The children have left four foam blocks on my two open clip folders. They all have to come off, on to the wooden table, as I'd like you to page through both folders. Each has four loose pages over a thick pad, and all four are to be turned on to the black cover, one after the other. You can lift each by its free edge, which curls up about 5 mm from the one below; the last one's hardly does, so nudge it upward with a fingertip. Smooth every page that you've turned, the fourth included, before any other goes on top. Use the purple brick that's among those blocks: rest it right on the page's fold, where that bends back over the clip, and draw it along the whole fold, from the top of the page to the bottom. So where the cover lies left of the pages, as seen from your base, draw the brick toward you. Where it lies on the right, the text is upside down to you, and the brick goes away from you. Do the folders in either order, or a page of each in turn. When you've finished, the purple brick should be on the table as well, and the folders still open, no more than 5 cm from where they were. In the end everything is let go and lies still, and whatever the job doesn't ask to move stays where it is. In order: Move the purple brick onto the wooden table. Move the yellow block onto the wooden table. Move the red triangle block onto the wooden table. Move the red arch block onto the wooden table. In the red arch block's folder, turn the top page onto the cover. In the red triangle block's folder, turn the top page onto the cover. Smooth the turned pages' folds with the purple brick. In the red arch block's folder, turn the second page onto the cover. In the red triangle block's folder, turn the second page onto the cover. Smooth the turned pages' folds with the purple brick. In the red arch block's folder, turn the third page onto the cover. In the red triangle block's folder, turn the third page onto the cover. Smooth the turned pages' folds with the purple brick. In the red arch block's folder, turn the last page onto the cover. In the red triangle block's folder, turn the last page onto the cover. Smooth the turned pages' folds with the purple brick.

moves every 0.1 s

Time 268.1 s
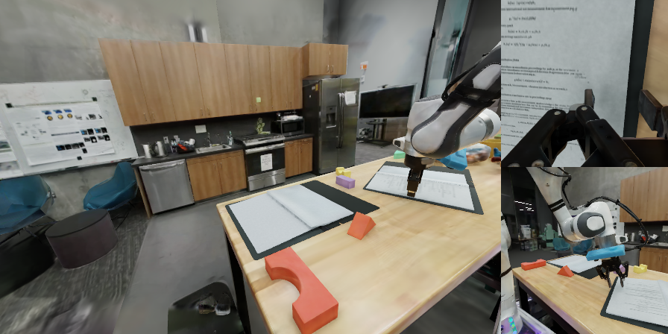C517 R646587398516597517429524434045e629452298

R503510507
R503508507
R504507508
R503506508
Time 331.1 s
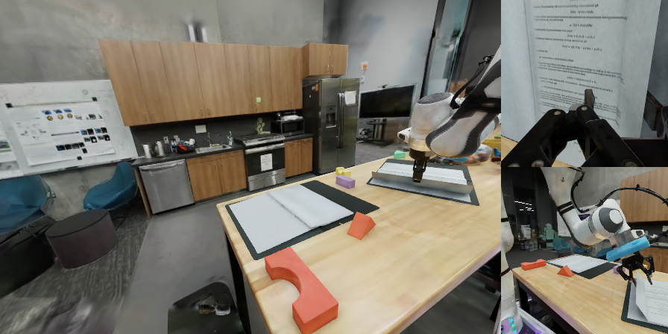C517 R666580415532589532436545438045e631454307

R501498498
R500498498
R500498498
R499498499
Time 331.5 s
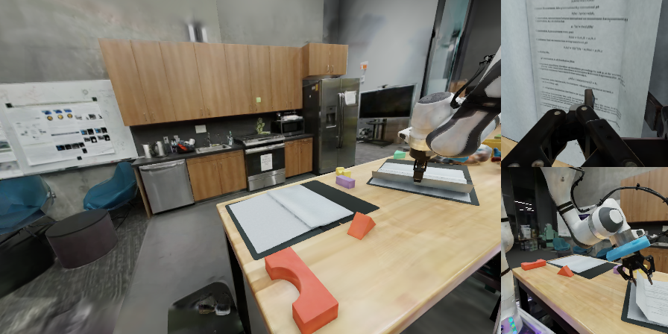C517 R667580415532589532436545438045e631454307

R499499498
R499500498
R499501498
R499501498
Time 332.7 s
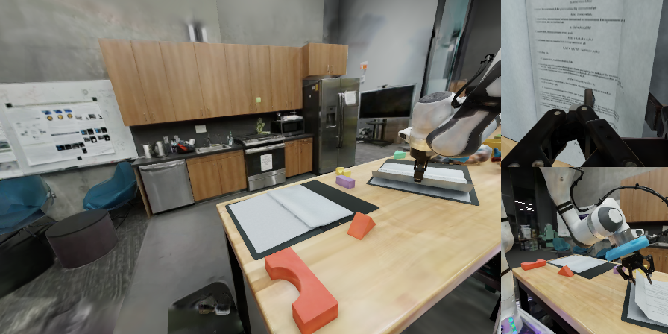C517 R667580415532589532436545438044e631454306

R499500500500501500460
R497501498500501500460
R496501497500501500467
R494502495500501500477
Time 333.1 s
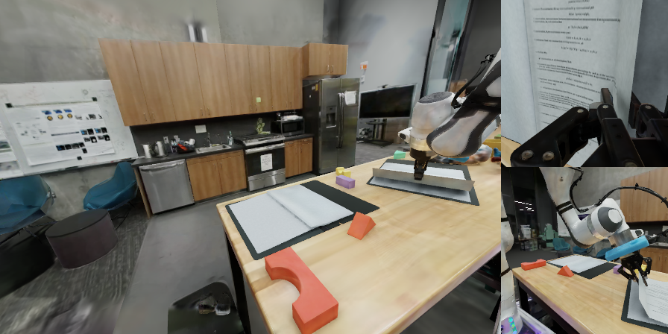C517 R666580414532589531436545438010e631454306

R493501494501501500486
R494501495501501500495
R494500495
R490496491
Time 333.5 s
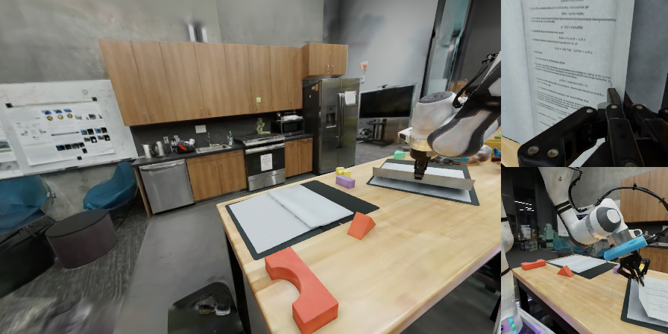C517 R665580413532589532436545438002e630453304

R486490487
R479489481
R474489477
R470493472
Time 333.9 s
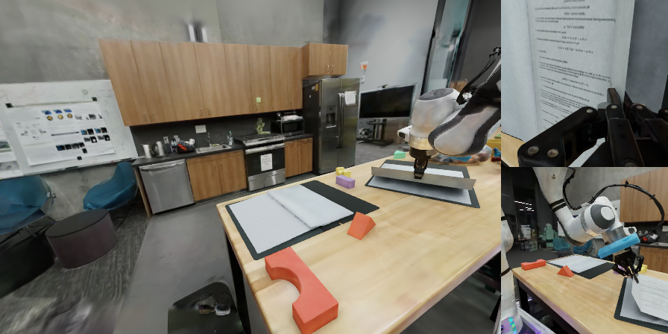C517 R660577409532589532436545437002e629452299

R469496470
R471498471
R475498474
R480498478501503499499
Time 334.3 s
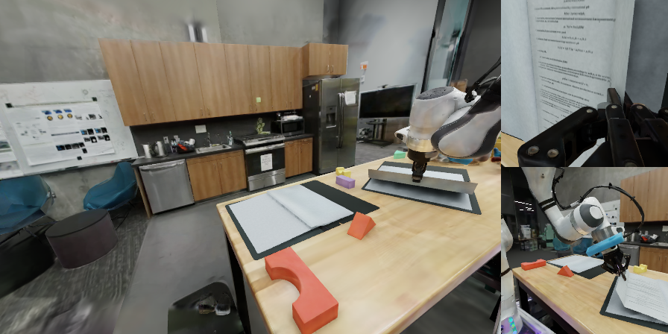C517 R652577402531590531436544437002e628452291

R487498485501503499499
R489498488501502499499
R491498491
R491499491
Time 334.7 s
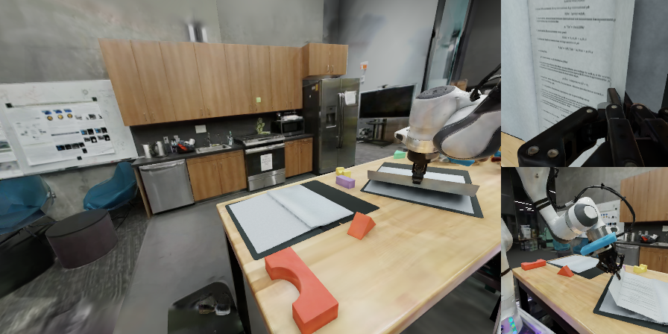C517 R649577398531590531436544437002e627451286

R491499492
R491499492502502499499
R491499492502502499499
R491498493502502499499
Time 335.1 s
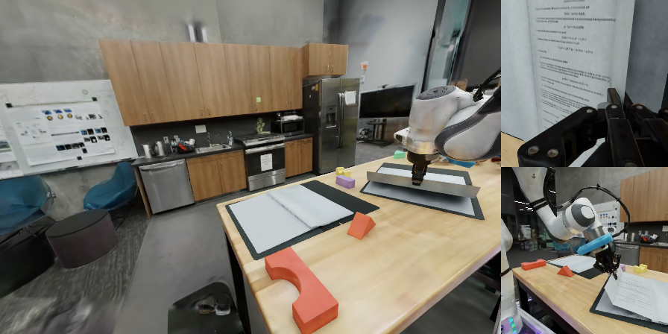C517 R647577396531590531436544437002e627452284

R493498495501503499499
R496498497501503499499
R497498499
R498499500
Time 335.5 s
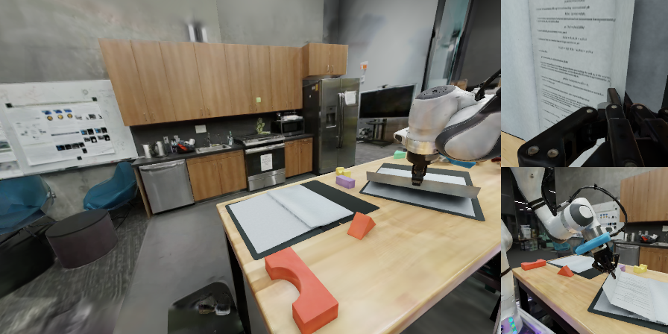C517 R646577395532590531436545437002e626452283

hold
hold
hold
hold
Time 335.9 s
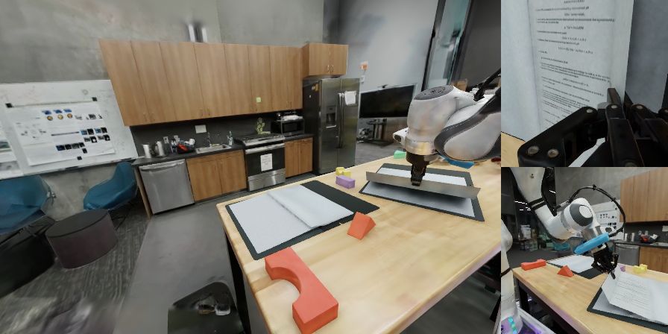C517 R645577395532589531435545439002e626452283

hold
hold
hold
hold
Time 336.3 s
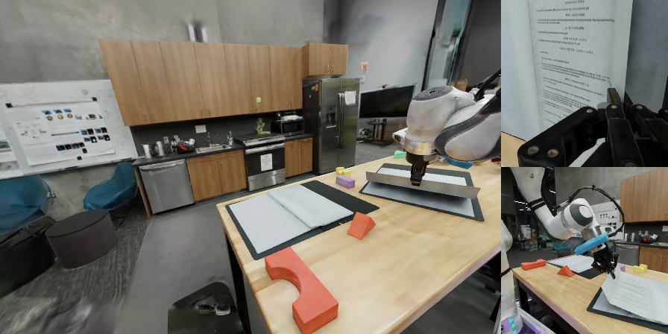C517 R645577395533589531435545439002e626452283

hold
hold
R508481508498500503499
R516462515495500505499
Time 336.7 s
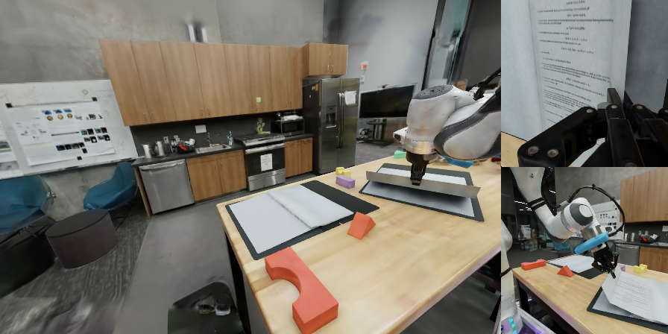C517 R646575395532590530433544440002e627452282

R526449525492499509499
R533443532490498511499
R535454534489497512499
R535466534489497512499
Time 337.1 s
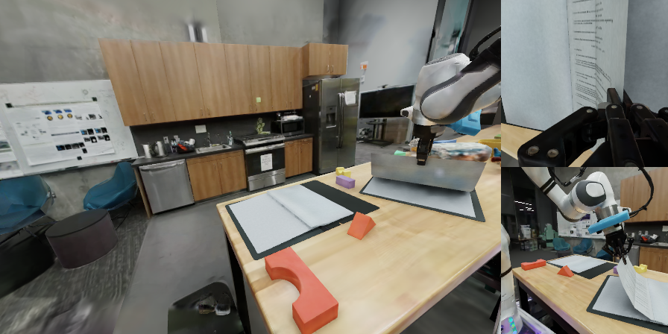C517 R654558402523595523429532438002e631452280

R533478534489497511499
R534487537488497510499
R536493540488497510499
R536496541489497509499
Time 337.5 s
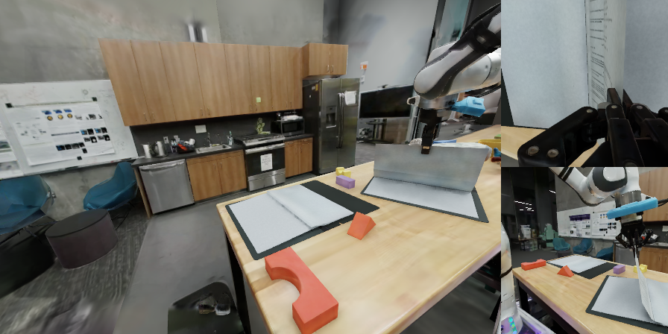C517 R662552409511598513426517435002e633452289

R530500535491497506499
R528503533493497505499
R524505529494497504499
R522505527495497504499
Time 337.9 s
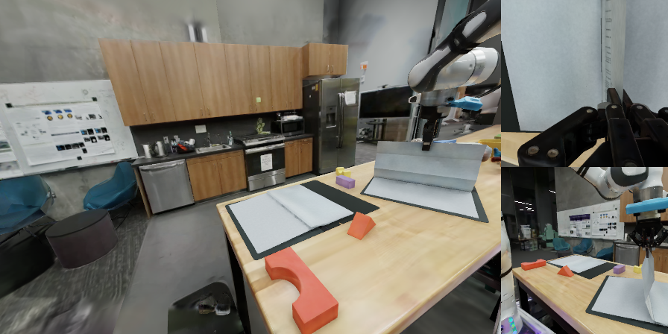C517 R669551416506600507425509434002e632453301

R520504525495497504499
R518504522496497503499
R517504521497497503499
R515505519497497502499
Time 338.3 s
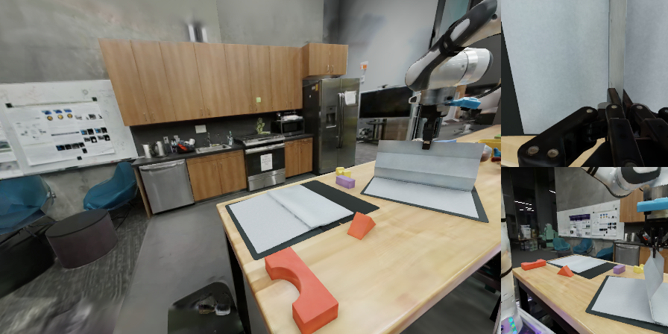C517 R672551419503600503425504434002e631454308

R515505518498497502499
R514505518498497502499
R514505517498497503499
R512505515499497502499
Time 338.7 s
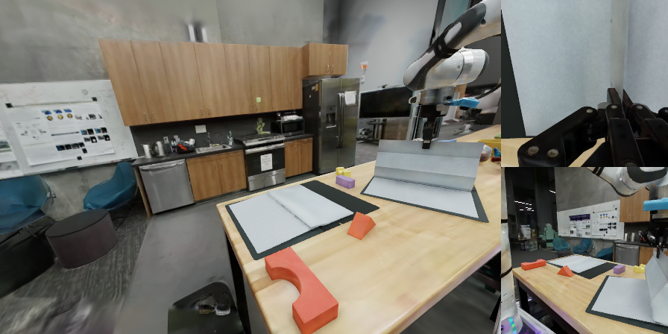C517 R674551421501600501425501434002e631456312

R510505514500497502499
R508505512500497501499
R507504510500497501499
R507504510500497501499
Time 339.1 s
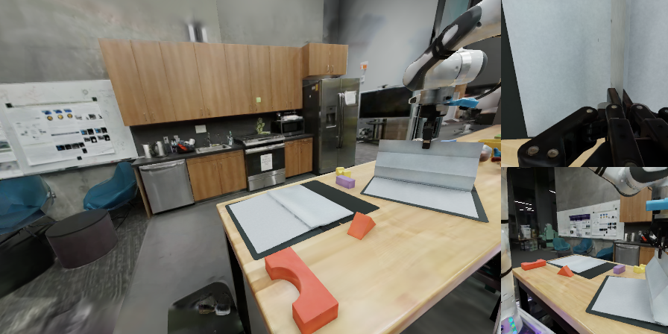C517 R675551422501600500425500434002e631456314

R507504510501497501499
R506504509501497501499
R504503506
R502502504
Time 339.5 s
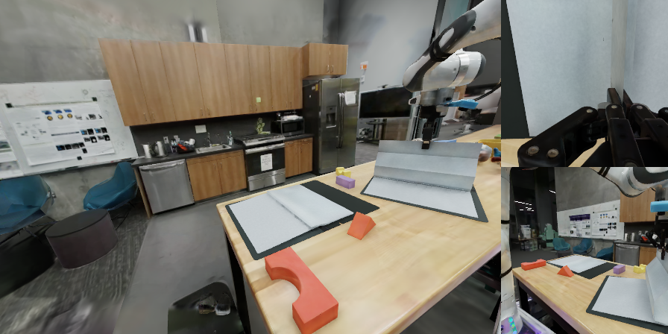C517 R677552424500600500426500432002e631457317

R501500502
hold
hold
hold
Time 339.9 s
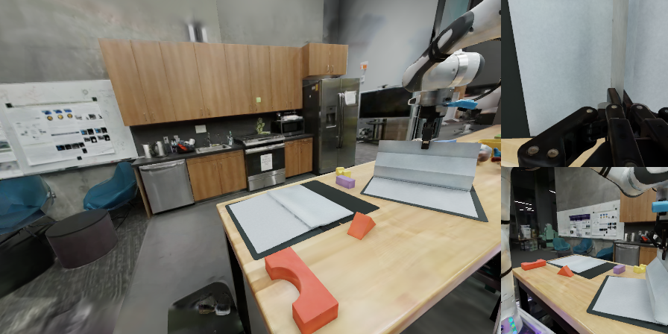C517 R677552424500600500427500432002e631457318

hold
hold
R512503506500499500540
R524507514500499500540
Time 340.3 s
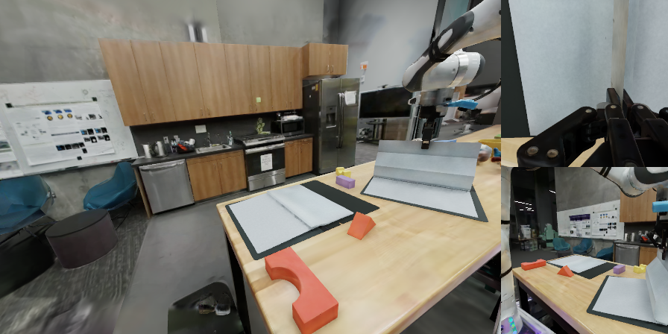C517 R677552425499600501427500431007e631458318

R536511521500498500540
R534512519499498499533
R535519520498499498524
R533524521498499498515
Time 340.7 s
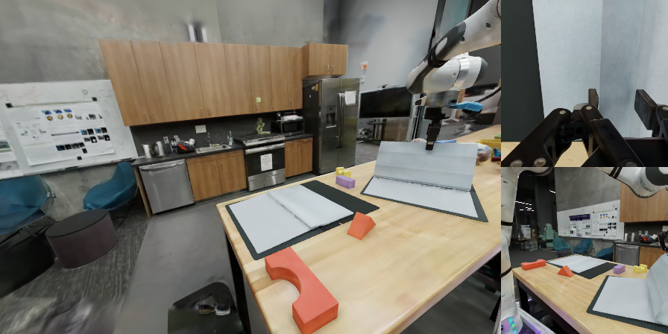C517 R687555429499600502429501430042e632461326

R535528522498499499506
R529523518
R529528517
R528531516
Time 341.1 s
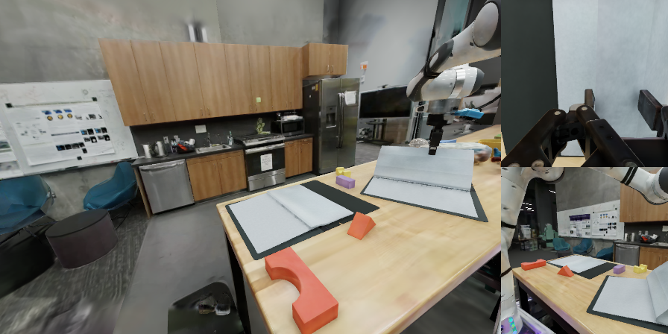C517 R695563434499600501429500430045e634467335

R530535517
R524529515
R526531516
R527533518
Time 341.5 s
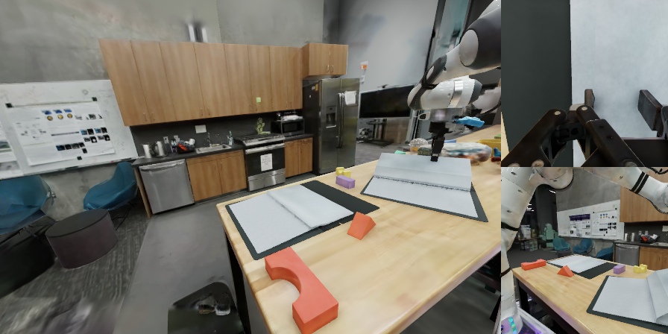C517 R702571436499600500429499429045e637473341

R529536520
R524528516
R526512522
R527496528
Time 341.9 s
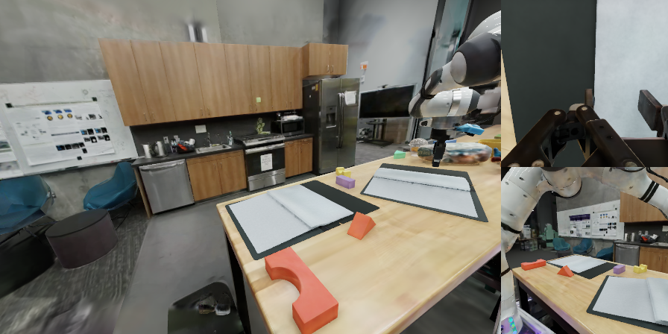C517 R709578441500600500429500429045e641480347

R527486531
R505473520500501500500
R484465509499503500500
R464474501498505501500
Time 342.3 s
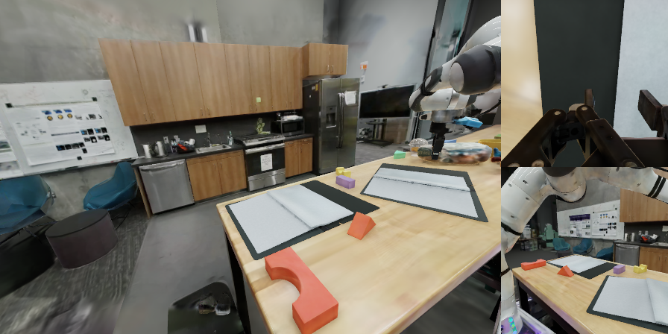C517 R712571447500600503429502429045e643483349

R452484496498507501500
R447494490497508500500
R458501485497507499500
R460504483497508499500
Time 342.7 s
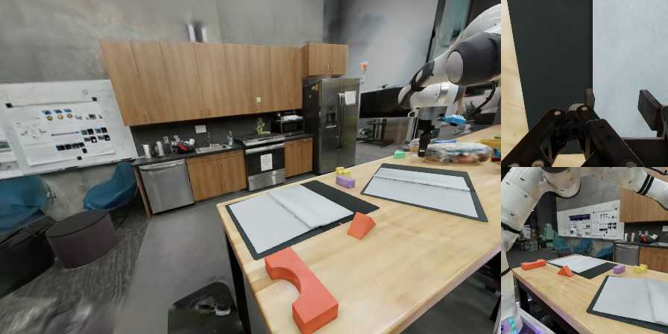C517 R698568449498600502427500432045e638479347

R460504482498509498500
R456504482499509498500
R464502484499508498500
R461502483499508498500
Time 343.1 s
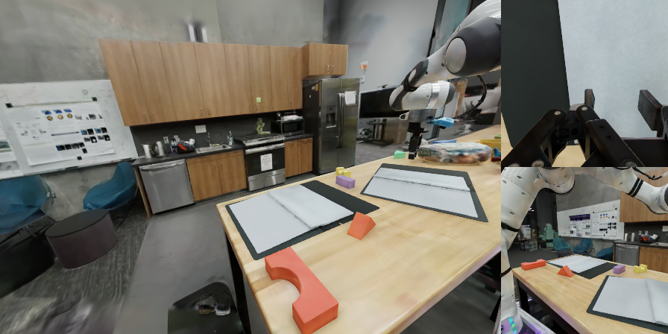C517 R686570447498600501423499436045e633475344

R460502483499508498500
R456503483499509498500
R464502484499507498500
R462502485500507498500
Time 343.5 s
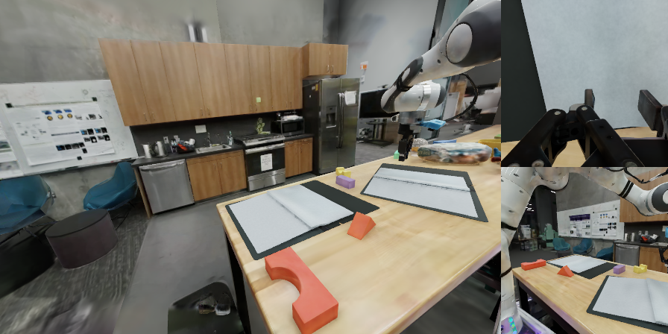C517 R674571446498600501420498439045e629471341

R461502485500508498500
R456503484500508498500
R464502485500507497500
R462502485500507497500
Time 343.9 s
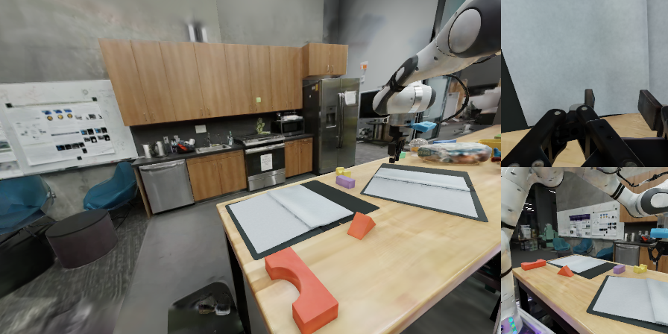C517 R663572445498600501418499443045e626468337

R460502485500508498500
R456503485500508498500
R465502486500507498500
R464502486500507498500
